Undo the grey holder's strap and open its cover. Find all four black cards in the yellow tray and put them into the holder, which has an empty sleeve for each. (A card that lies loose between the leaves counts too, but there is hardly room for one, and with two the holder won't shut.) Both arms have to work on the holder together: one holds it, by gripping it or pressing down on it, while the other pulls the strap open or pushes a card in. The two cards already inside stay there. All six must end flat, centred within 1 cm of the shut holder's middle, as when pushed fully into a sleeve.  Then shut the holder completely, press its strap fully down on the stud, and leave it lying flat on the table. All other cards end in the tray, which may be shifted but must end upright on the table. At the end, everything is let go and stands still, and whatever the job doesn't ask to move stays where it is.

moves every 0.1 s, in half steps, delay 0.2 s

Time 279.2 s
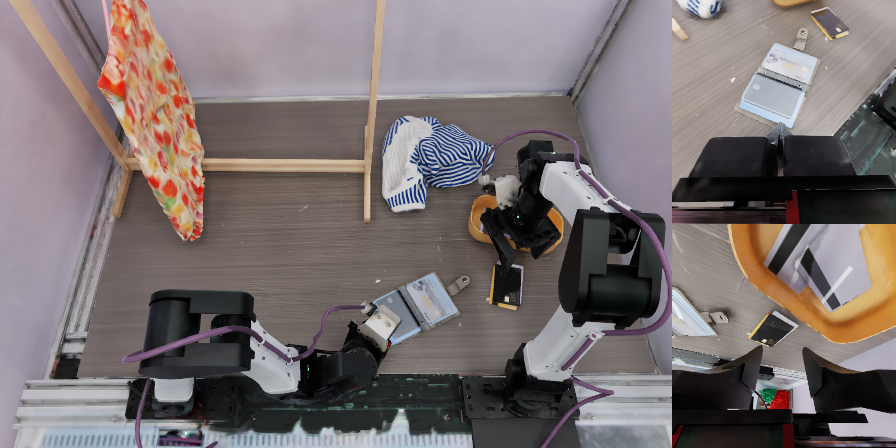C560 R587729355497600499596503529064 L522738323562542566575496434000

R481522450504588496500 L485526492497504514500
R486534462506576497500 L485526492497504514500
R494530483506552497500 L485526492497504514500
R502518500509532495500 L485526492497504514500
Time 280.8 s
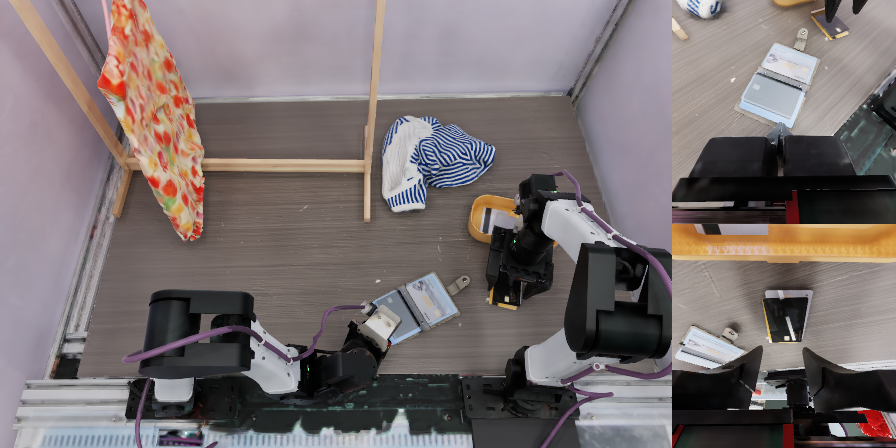C560 R582734344499600502597502474064 L522738323562542567575496434000

R502510500498498500500 L485526492497504514500
R504518500498496498500 L483526492497504514500
R504524502498494498500 L485526492497504514500
R504526502496494498500 L485526492497504514500
R504524504496492498500 L485526492497504514500
R504522504498494498500 L483526492497504514500
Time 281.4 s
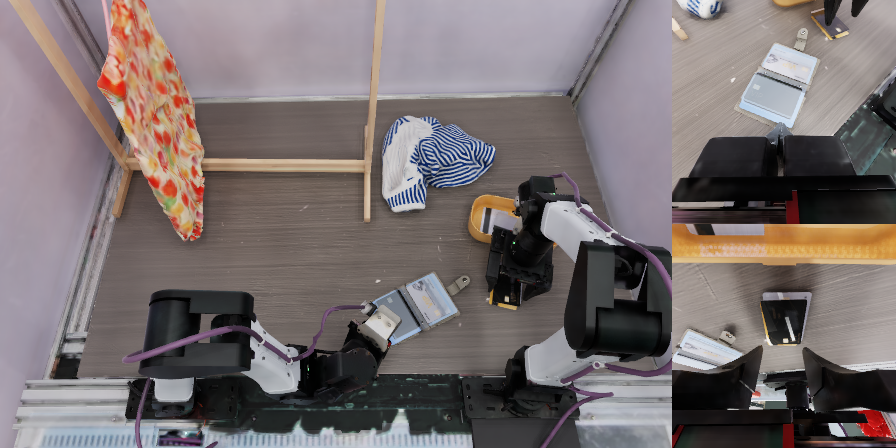C560 R583736344499600502597501474064 L522738323562542567575496434000

R502522502498494498500 L485526492497504514500
R500520500 L485526492497504514500
R500514502 L483526492497504514500
R498510502 L485526492497504514500
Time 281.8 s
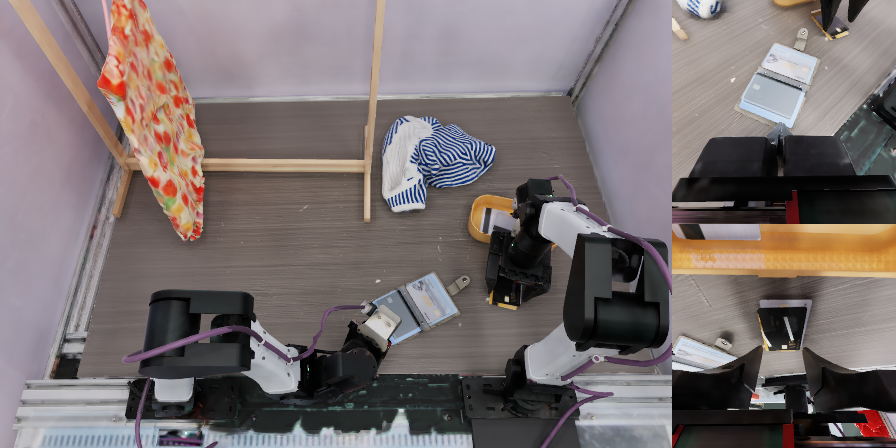C560 R583739344501600501597500475064 L522738323562542567575496434000

R498506502 L483526492497504514500
R498506500 L485526492497504514500
R498506498 L485526492497504514500
R498504498 L485526492497504514500
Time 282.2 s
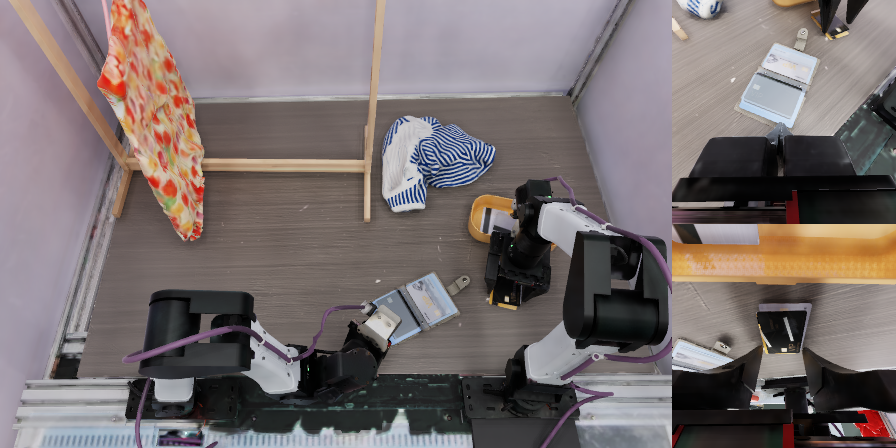C560 R583739345501600502597500475064 L522738323562542567575496434000

L485526492497504514500
L485526492497504514500
L485526492497504514500
L485526492497504514500
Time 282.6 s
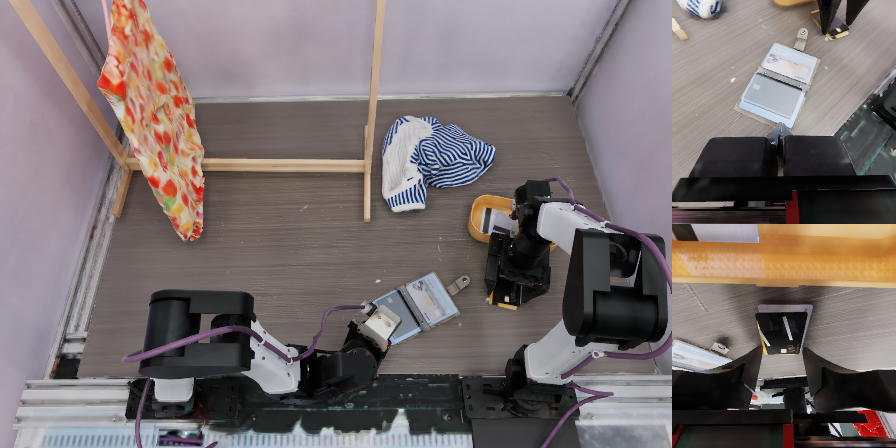C560 R584740345501600501597499476064 L522738323562542567575496434000

L485526492497504514500
L485526492497504514500
L485526492497504514500
R498500500500500502486 L485526492497504514500
R498500500500500502486 L485526492497504514500
R498500500500500502490 L485526492497504514500
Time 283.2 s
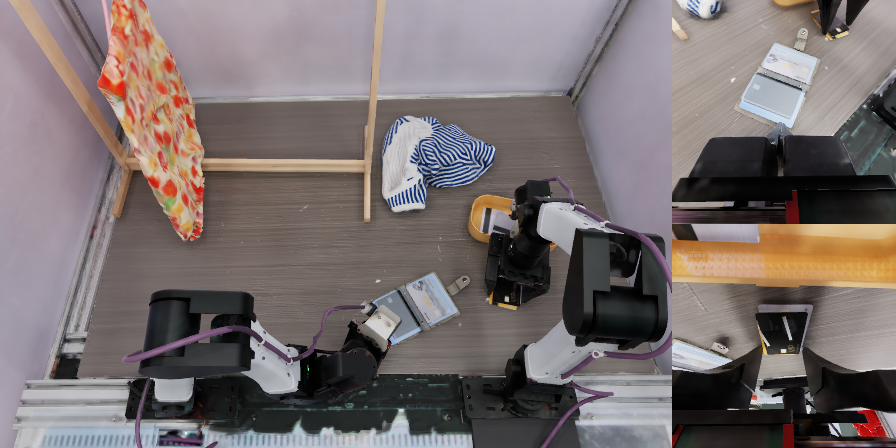C560 R584740345501600501597499476062 L522738323562542567575496434000

L485526492497504514500
L485526492497504514500
L485526492497504514500
R500494504504500500507 L485526492497504514500
R499490506506500501500 L485526492497504514500
R499480508508500501500 L485526492497504514500
R499472510508500501500 L483526492497504514500
R499456506504500502500 L485526492497504514500
R498444504500500504500 L485526492497504514500
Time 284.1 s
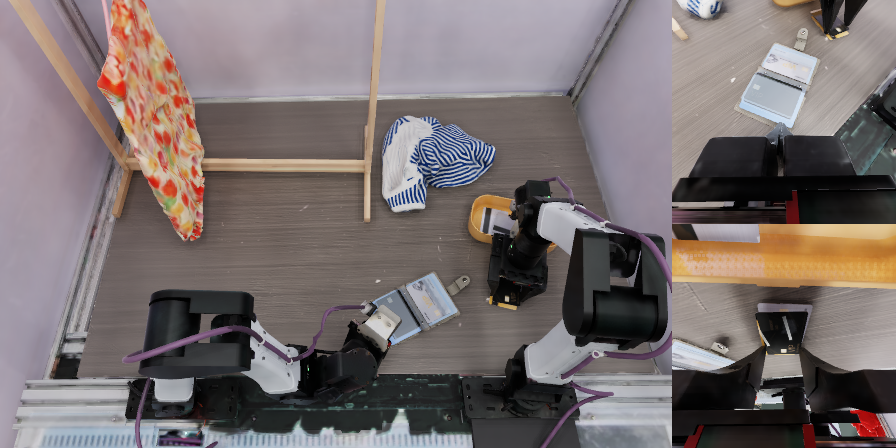C560 R584740345501600501597500477054 L522738323562542567575496434000

R497448506 L485526492497504514500
R499458510 L485526492497504514500
R497472506 L485526492497504514500
R499476506 L485526492497504514500
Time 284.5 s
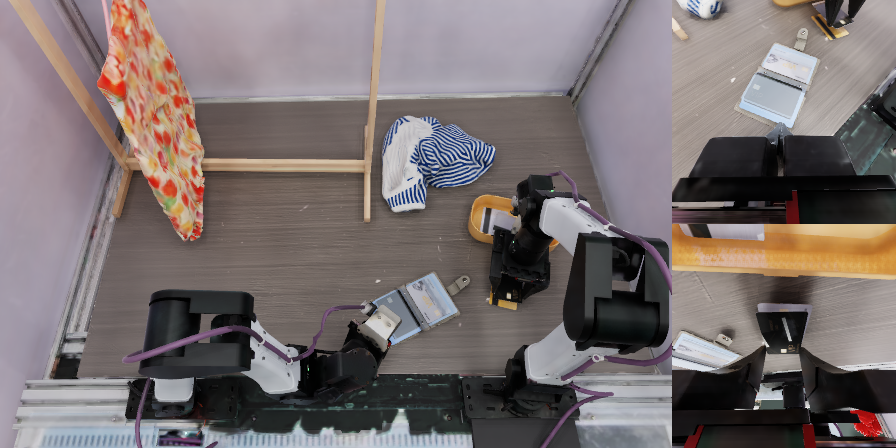C560 R583736345500600500597500477054 L522738323562542567575496434000

R499478510506500501500 L483526492497504514500
R501478512508502501500 L485526492497504514500
R501480514508500501500 L485526492497504514500
R501486512506500501500 L485526492497504514500
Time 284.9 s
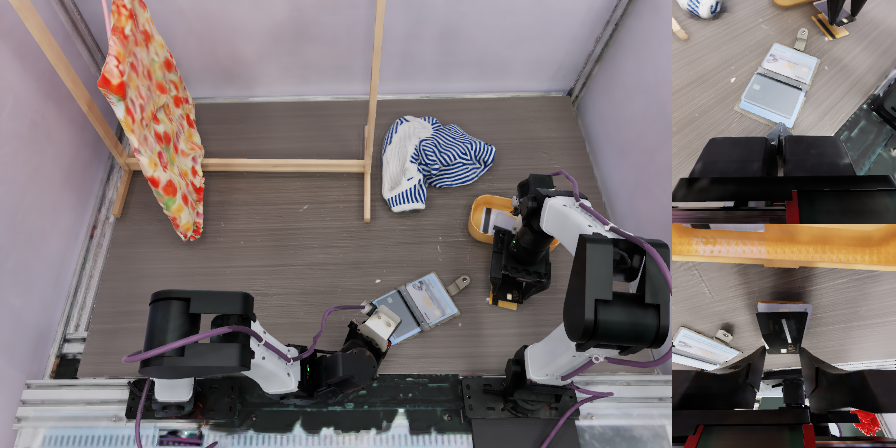C560 R583735344500600499597500477054 L522738323562542567575496434000

R499494506 L485526492497504514500
L485526492497504514500
L485526492497504514500
L485526492497504514500
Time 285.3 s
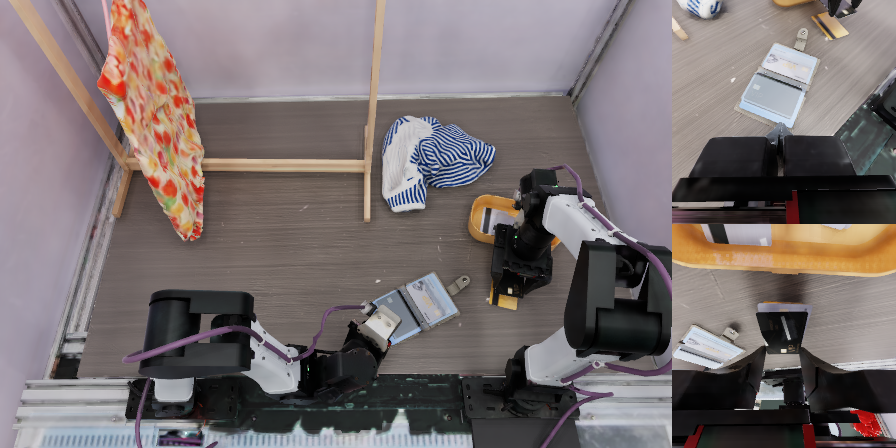C560 R583732346500600502597501478054 L522738323562542567575496434000

L485526492497504514500
R500516498498502498500 L485526492497504514500
R500528496 L485526492497504514500
R501530494 L485526492497504514500
R499538492496500496500 L485526492497504514500
R499544488494500495500 L485526492497504514500
R499542488494502495500 L485526492497504514500
R499540488494502495500 L485526492497504514500
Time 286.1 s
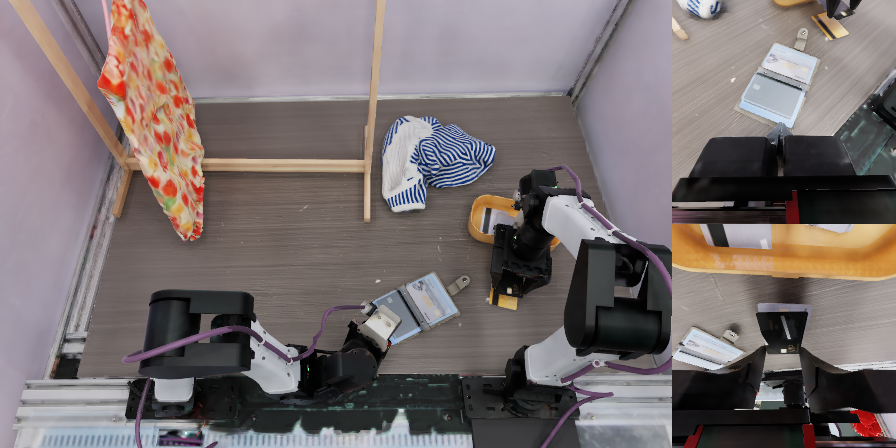C560 R583734346500600503597501478054 L522738323562542567575496434000

R499538490 L485526492497504514500
R501534490496502496519 L485526492497504514500
R501530488496502496519 L485526492497504514500
R501524488496502496515 L485526492497504514500
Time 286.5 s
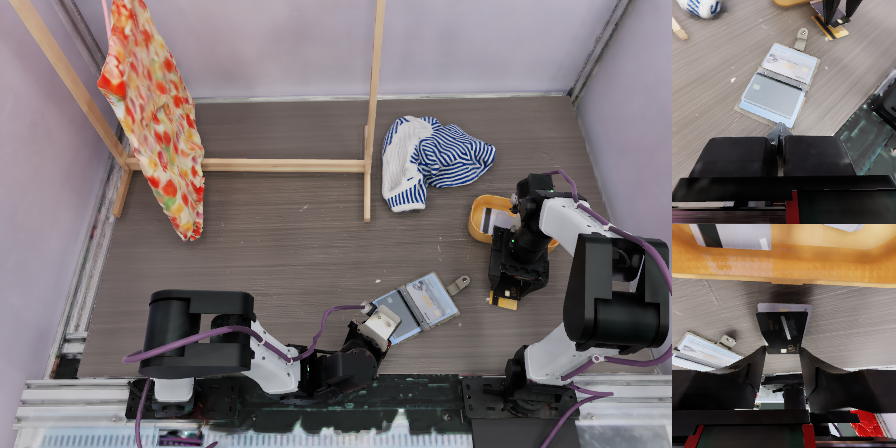C560 R583737346500600502597501478055 L522738323562542567575496434000

R501522488496502496500 L485526492497504514500
R501520486494502495500 L485526492497504514500
R501520486494502495500 L485526492497504514500
R499518486494502497500 L485526492497504514500
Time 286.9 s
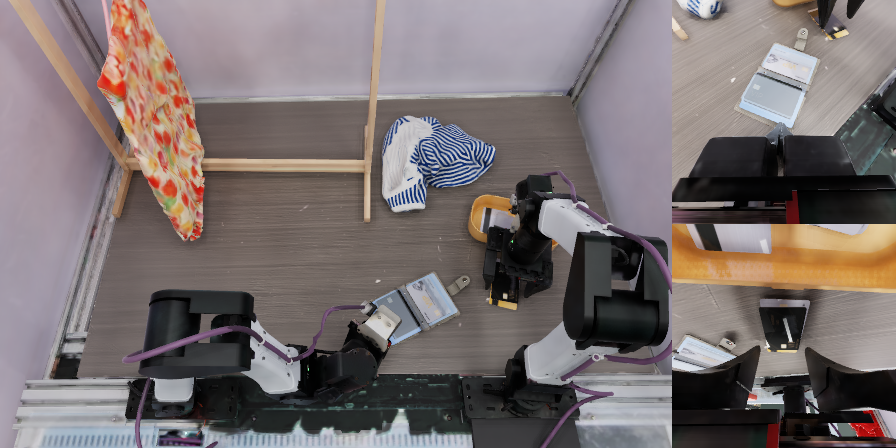C560 R583737346500600503597501477072 L522738323562542567575496434000

R495512493 L485526492497504514500
R490504501 L485526492497504514500
R489500505 L485526492497504514500
R492498503 L485526492497504514500
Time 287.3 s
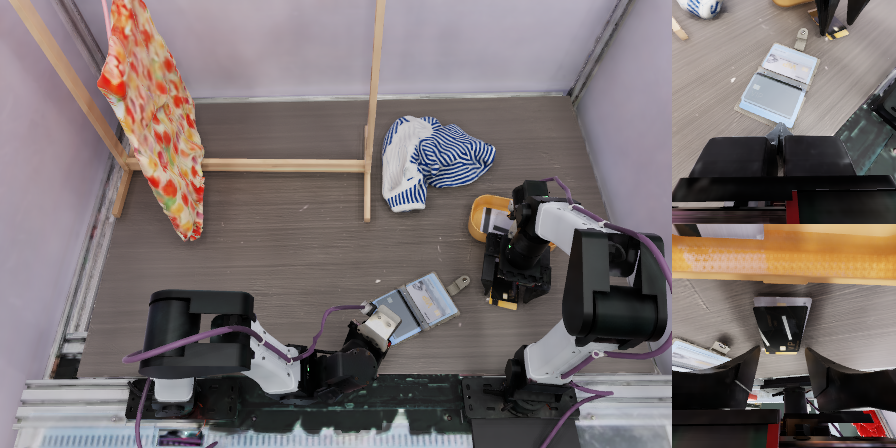C560 R582740345501600500597499477072 L522738323562542567575496434000

L485526492497504514500
L485526492497504514500
L485526492497504514500
L485526492497504514500
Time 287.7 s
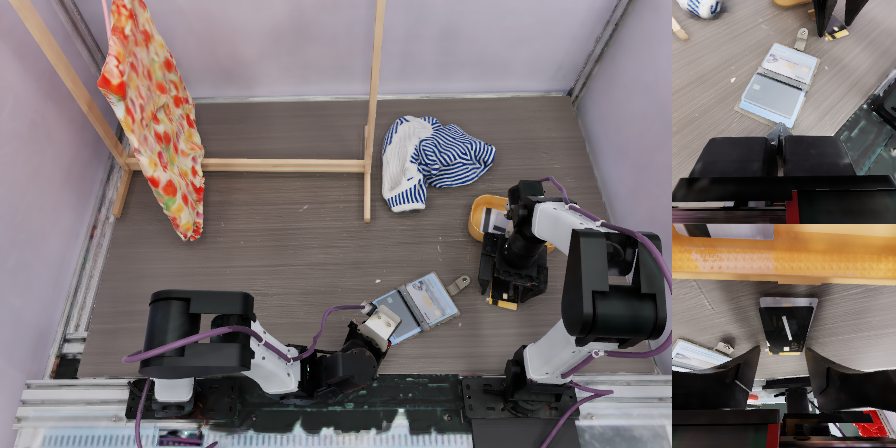C560 R582740345501600501597499477072 L522738323562542567575496434000

L485526492497504514500
L485526492497504514500
L485526492497504514500
L485526492497504514500
L485526492497504514500
L485526492497504514500
L485526492497504514500
L485526492497504514500
R501498506 L485526492497504514500
R503498508 L485526492497504514500
R503496510 L485526492497504514500
R503496510 L485526492497504514500
R503494512 L485526492497504514500
R503494510 L485526492497504514500
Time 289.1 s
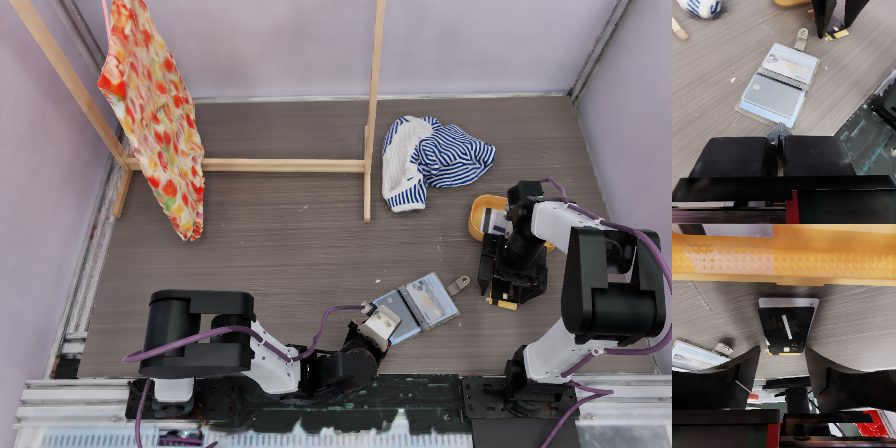C560 R581741345501600499597499476072 L522738323562542567575496434000

R503494510 L485526492497504514500
R503494510 L485526492497504514500
R503494508 L485526492497504514500
R502496504 L485526492497504514500
L485526492497504514500
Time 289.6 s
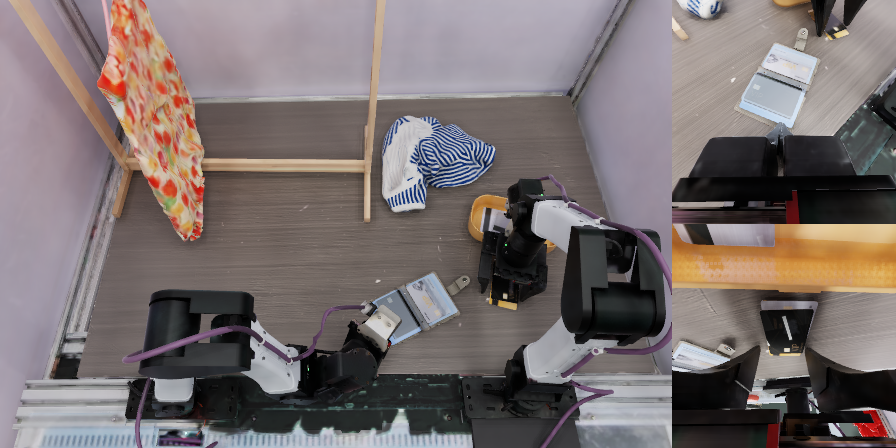C560 R582740346501600501597499476072 L522738323562542567575496434000

L485526492497504514500
L485526492497504514500
L485526492497504514500
L485526492497504514500
R500500500500498500478 L485526492497504514500
R500500500500500500478 L485526492497504514500
R500500500500500500484 L485526492497504514500
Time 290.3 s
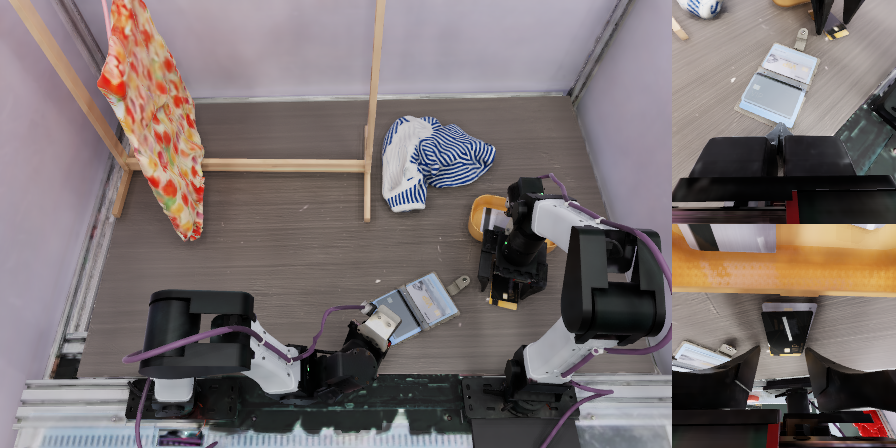C560 R582740346501600501597499476069 L522738323562542567575496434000

L485526492497504514500
L485526492497504514500
L485526492497504514500
R500500500500500500507 L485526492497504514500
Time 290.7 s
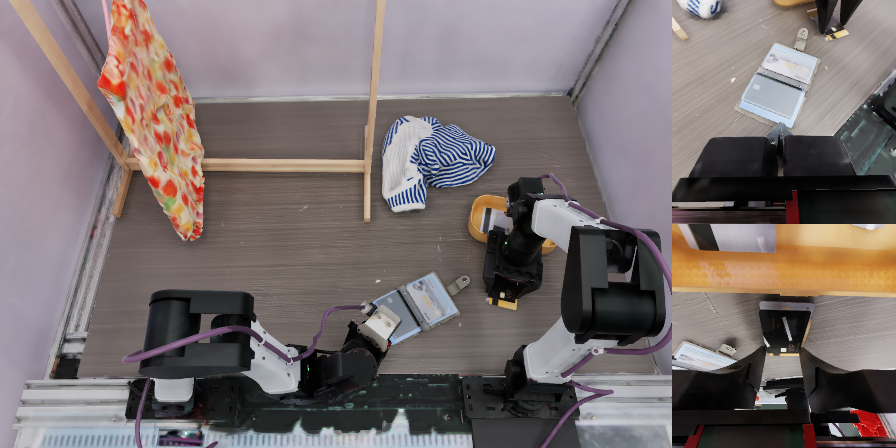C560 R582740346501600501597499477053 L522738323562542567575496434000

L485526492497504514500
L485526492497504514500
L485526492497504514500
L485526492497504514500
L485526492497504514500
L485526492497504514500
L485526492497504514500
L485526492497504514500
L485526492497504514500
L485526492497504514500
L485526492497504514500
L485526492497504514500
R500494504504500500500 L485526492497504514500
R501488508506500499500 L485526492497504514500
R501484510510500499500 L485526492497504514500
R501478514512500499500 L485526492497504514500
R501478512512500499500 L485526492497504514500
R501484508510500499500 L485526492497504514500
R501490506506500499500 L485526492497504514500
R502492502 L485526492497504514500
R500494502 L485526492497504514500
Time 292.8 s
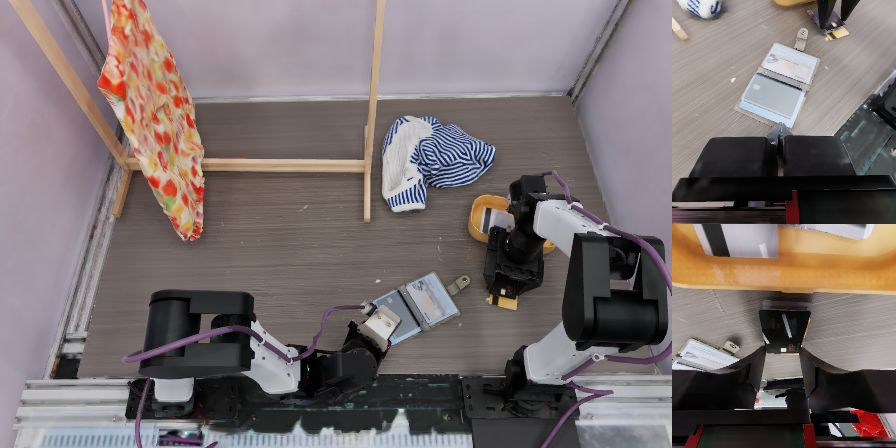C560 R582738347501600505597500477053 L522738323562542567575496434000

R502494502 L485526492497504514500
R502494502 L485526492497504514500
R502494502 L485526492497504514500
L485526492497504514500
L485526492497504514500
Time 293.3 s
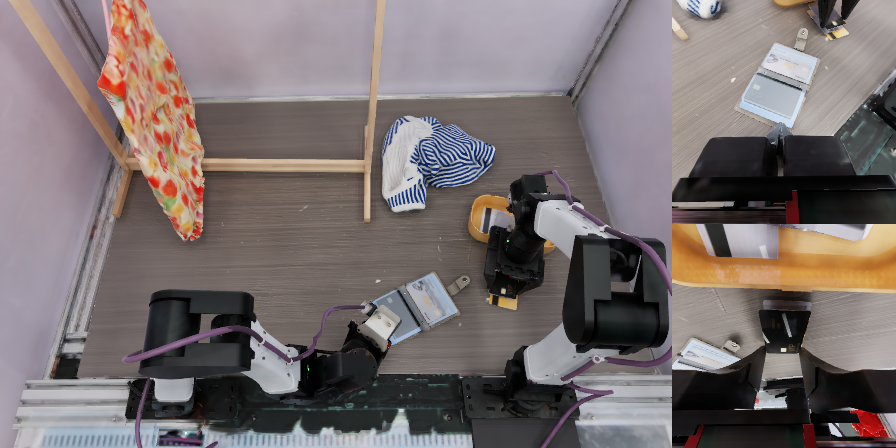C560 R582737348502600506597500477053 L522738323562542567575496434000

L485526492497504514500
L485526492497504514500
L485526492497504514500
R500464500 L485526492497504514500
R500426500 L485526492497504514500
R490414499500490500500 L485526492497504514500
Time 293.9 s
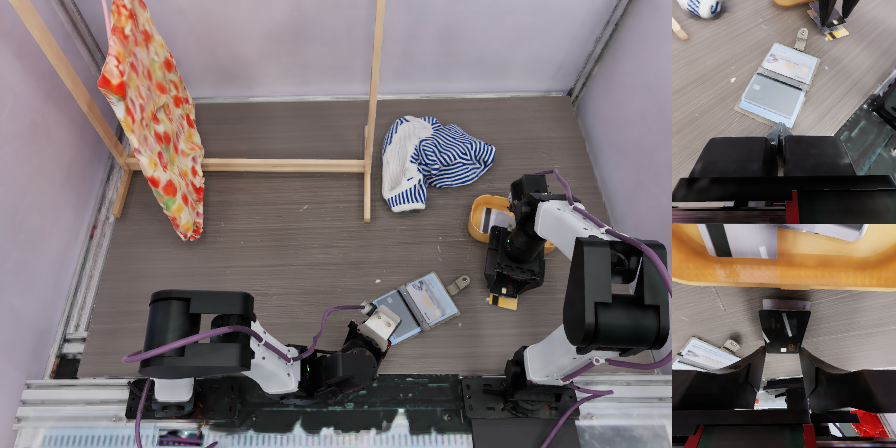C560 R582737347502600506597499477053 L522738323562542567575496434000

R480420496500480498500 L485526492497504514500
R464460478490466497500 L485526492497504514500
R455488469484454494500 L485526492497504514500
R452502473484450494500 L485526492497504514500
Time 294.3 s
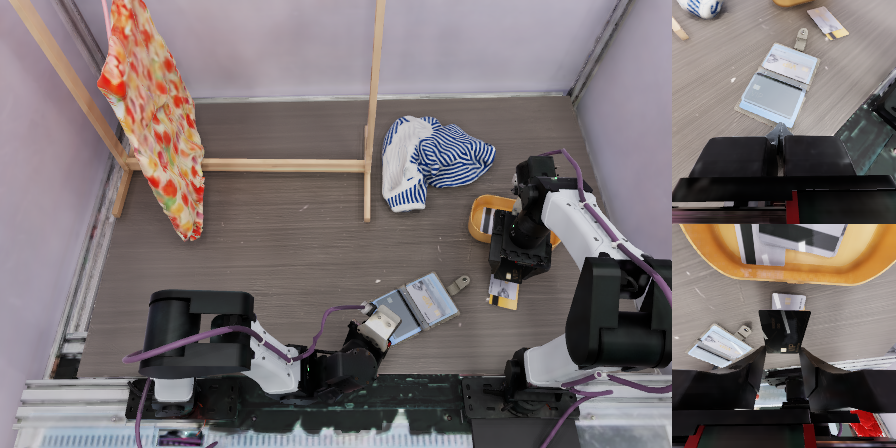C560 R581724350502599511598500481053 L522738323562542567575496434000

R454504479489448493500 L485526492497504514500
R455504485491448493500 L485526492497504514500
R455504489493448493500 L485526492497504514500
R457504492493448493500 L485526492497504514500
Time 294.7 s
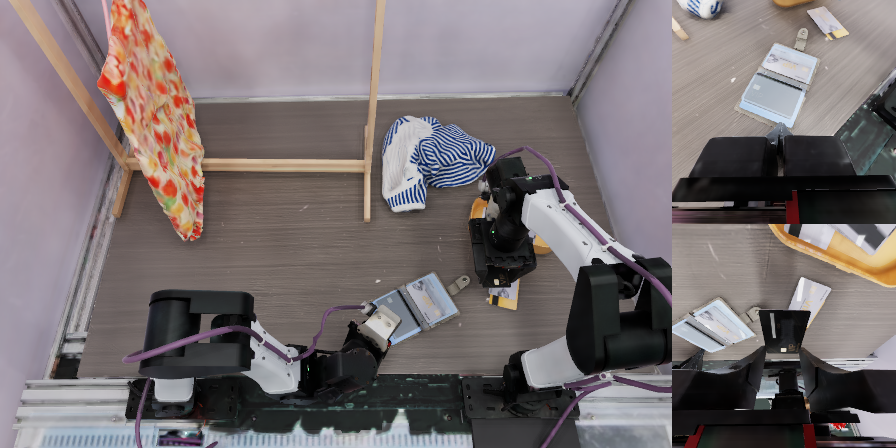C560 R573723346503600506600497506053 L522738323562542567575496434000

R457506492493448491500 L485526492497504514500
R457508492491446491500 L485524492497504514500
R455508491491446491500 L485526492497504514500
R457508492491446491500 L485526492497504514500
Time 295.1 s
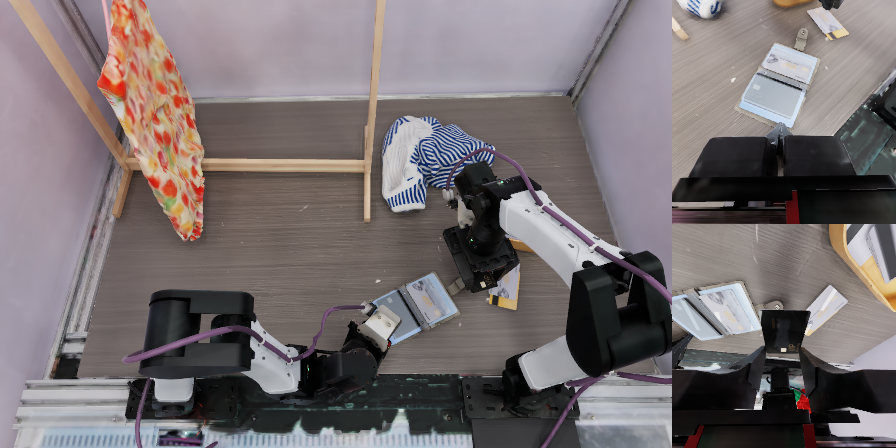C560 R565723345504600505595494532053 L522738323562542567575496434000

R457508492493446491500 L485526492497504514500
R459512490493448491500 L485526492497504514500
R459518490493450491500 L485526492497504514500
R457532488493464493500 L485526492497504514500
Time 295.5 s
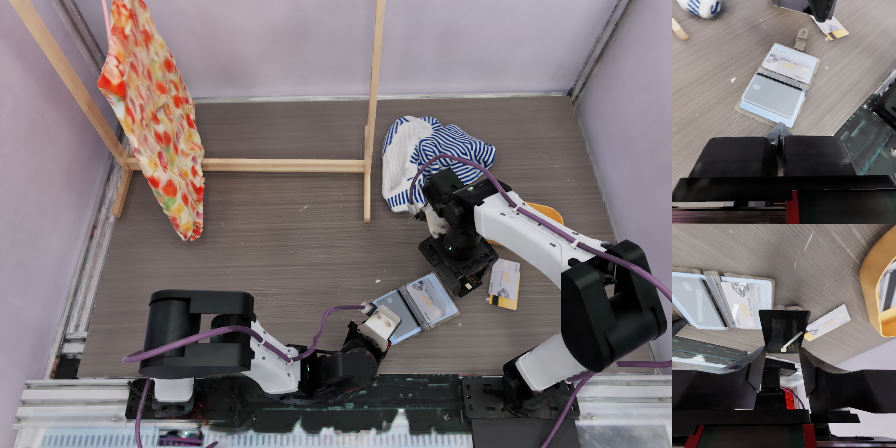C560 R558723344506600505582492556053 L522738323562542567575496434000

R459542488494480495500 L485526492497504514500
R463546488496492496500 L485526492497504514500
R473540493 L485526492497504514500
R477538492 L485526492497504514500
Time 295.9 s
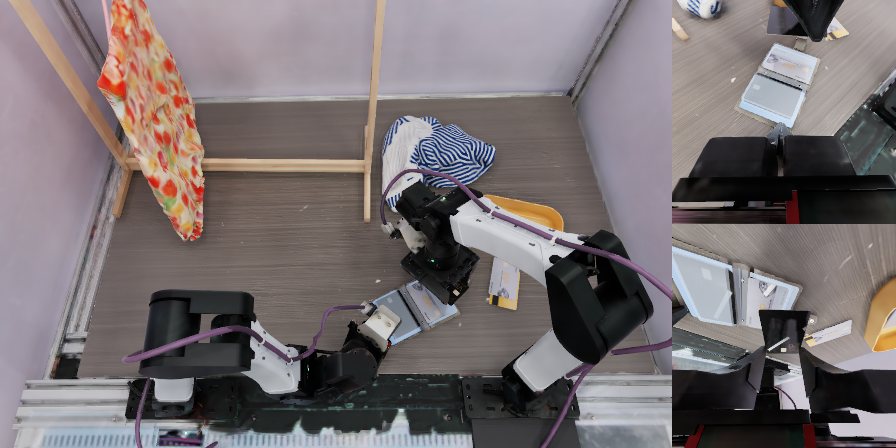C560 R552726341509600503570492571053 L522738323562542567575496434000

R481538488 L485526492497504514500
R483540484 L485526492497504514500
R488540483 L485526492497504514500
R492538481496502498500 L485526492497504514500
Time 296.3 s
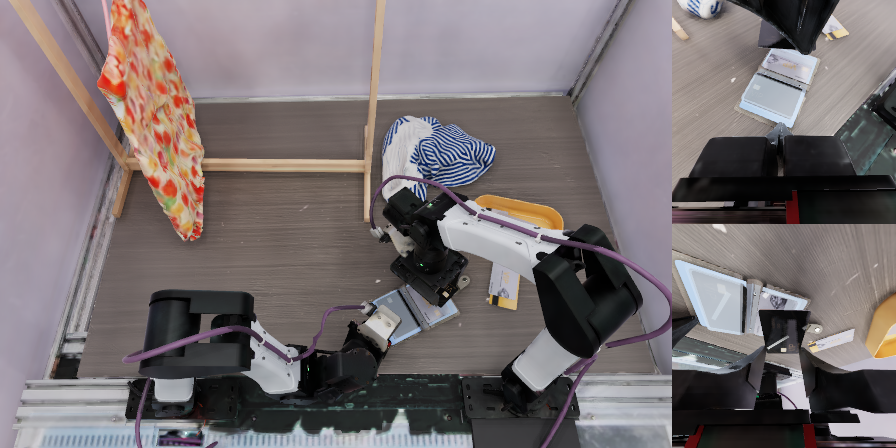C560 R547729341508600505569491572053 L522738323562542567575496434000

R492536481496502498500 L485526492497504514500
R492534479496502498500 L485526492497504514500
R490532479494502495500 L485526492497504514500
R496530481494504495500 L485526492497504514500
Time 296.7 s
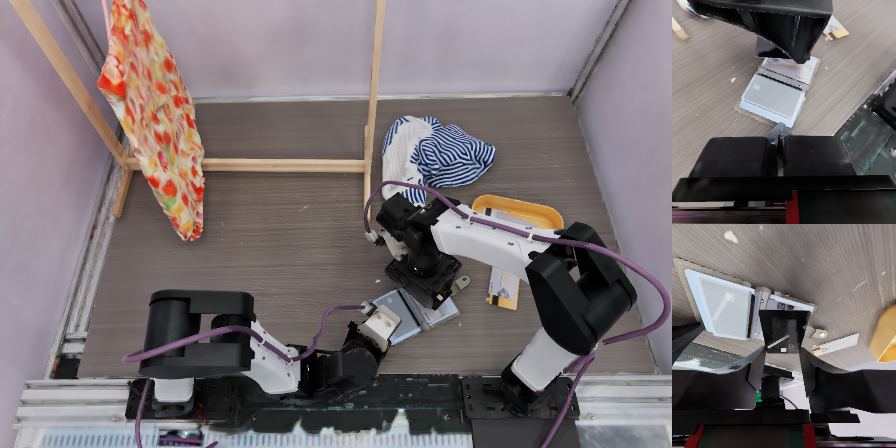C560 R545731340507600505569491572053 L522738323562542567575496434000

R500528484494504495500 L485526492497504514500
R503524486494504495500 L485526492497504514500
R503522488496502498500 L485526492497504514500
R503522488496502498500 L485526492497504514500
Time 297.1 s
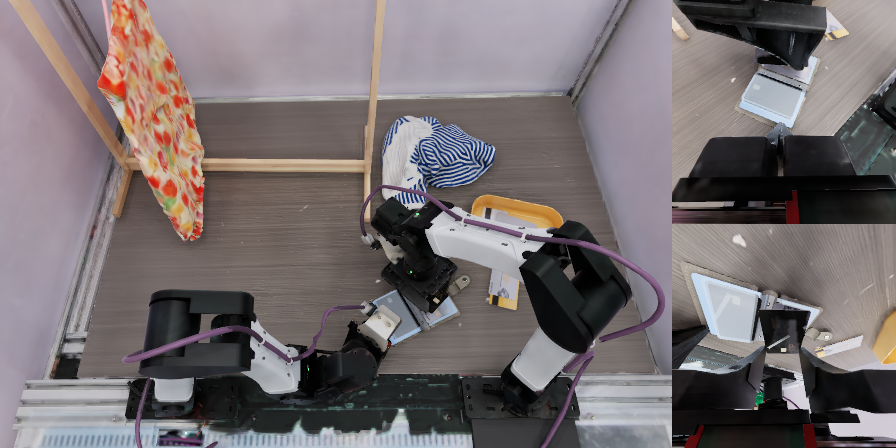C560 R544732340508600505569491571053 L522738323562542567575496434000

R503522488496502498500 L485524492497504514500
R505520486494502495500 L485526492497504514500
R505516488 L485526492497504514500
R503508494 L485526492497504514500
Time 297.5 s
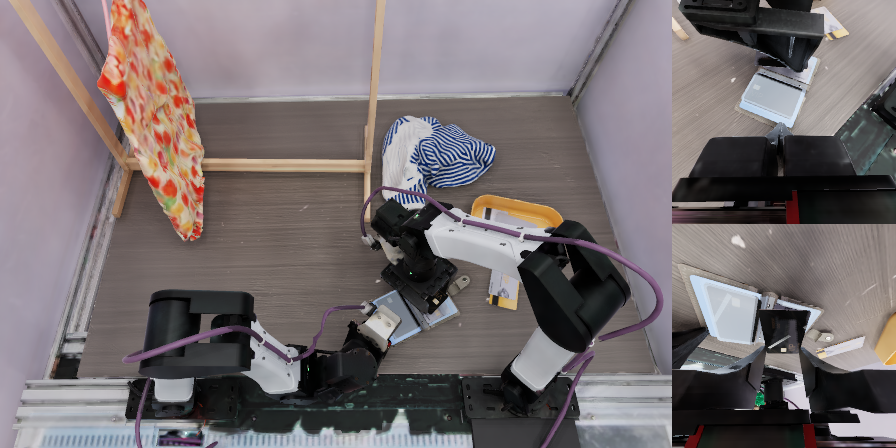C560 R544733339508600504570491571053 L522738323562542567575496434000

L485526492497504514500
L485526492497504514500
L485526492497504514500
L485526492497504514500
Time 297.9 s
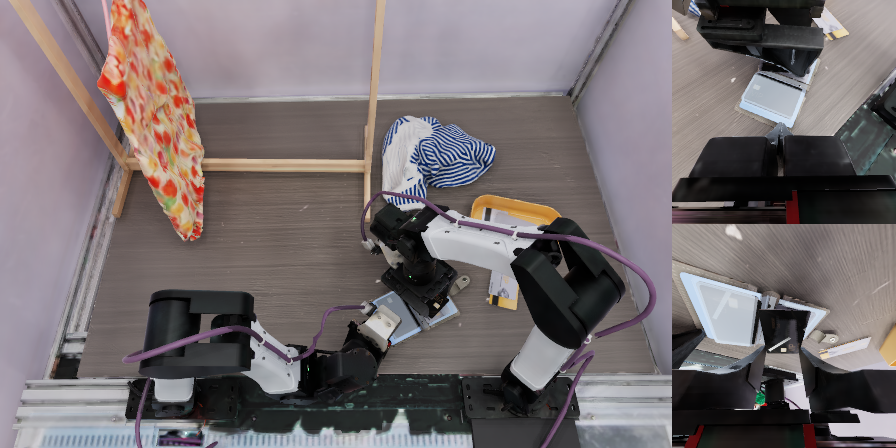C560 R544735338510599503570491571053 L522738323562542567575496434000

R498500498 L485526492497504514500
R496504498 L485526492497504514500
R494506497502500500500 L485524492497504514500
R492508497 L485526492497504514500
R496508498 L485526492497504514500
R498506500 L485526492497504514500
R500504502 L485526492497504514500
L485526492497504514500
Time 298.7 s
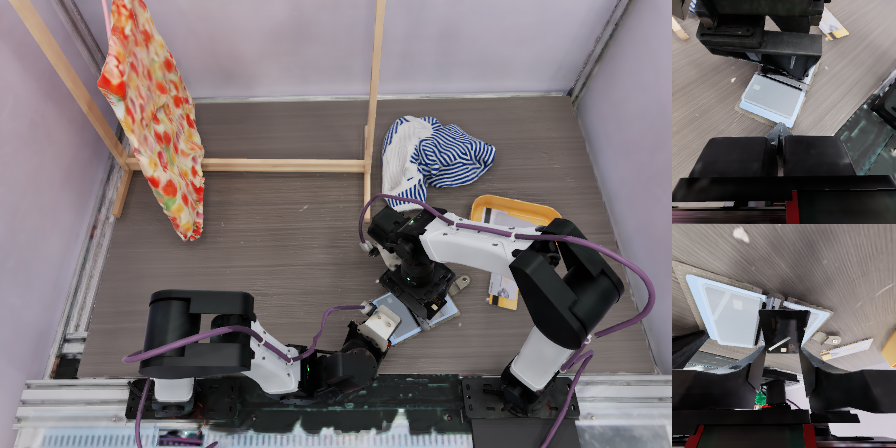C560 R543735338509600503570491571053 L522738323562542567575496434000

L485526492497504514500
L485526492497504514500
L485524492497504514500
L485526492497504514500
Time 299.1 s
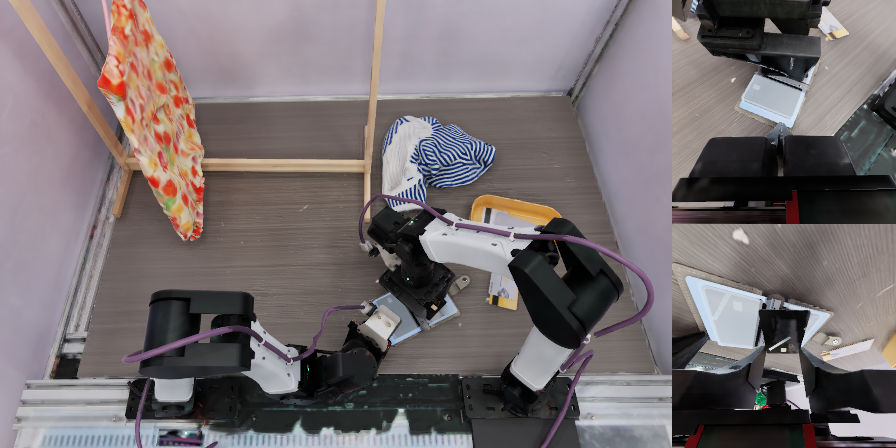C560 R543736338509600503570491571053 L522738323562542567575496434000

L485526492497504514500
L485526492497504514500
L485526492497504514500
L485526492497504514500
L485526492497504514500
R500504500 L485526492497504514500
R500506500 L485526492497504514500
R502510500 L485526492497504514500
R502512500 L485526492497504514500
R502510500 L485526492497504514500
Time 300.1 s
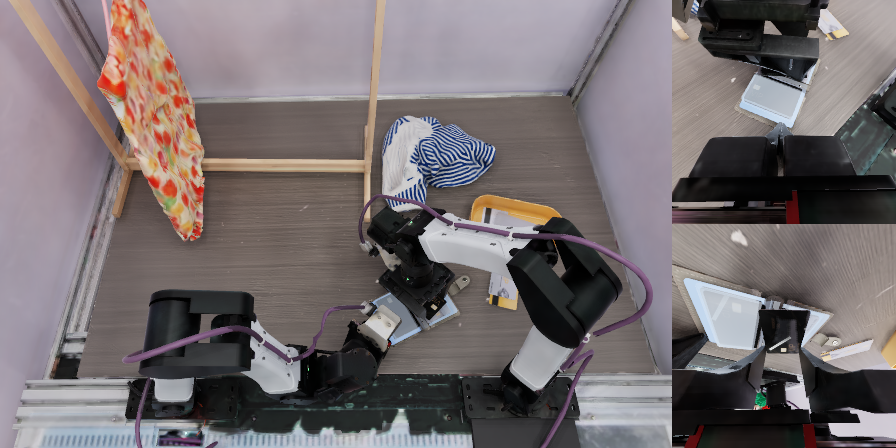C560 R543736338510599504570491571053 L522738323562542567575496434000

R502506500 L485526492497504514500
R496504498 L485526492497504514500
R492502495 L485526492497504514500
R487502493 L485526492497504514500
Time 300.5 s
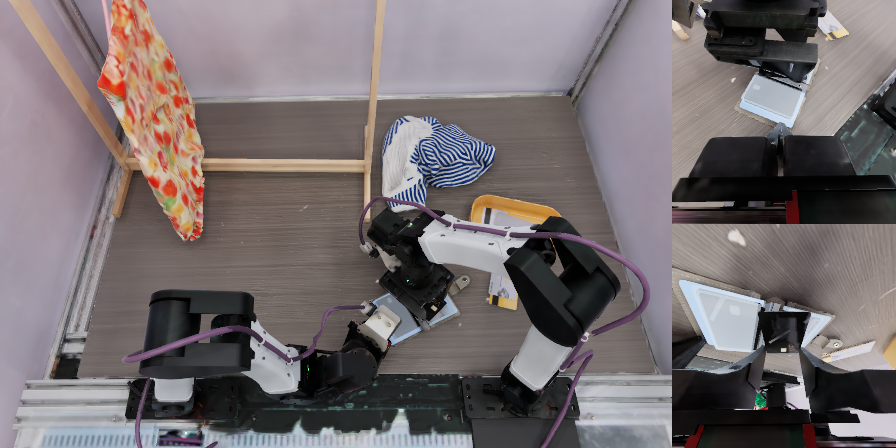C560 R543737338510599504570490571053 L522738323562542567575496434000

R483500492 L485526492497504514500
R481498492 L485526492497504514500
R482498496 L485526492497504514500
R486496499 L485526492497504514500
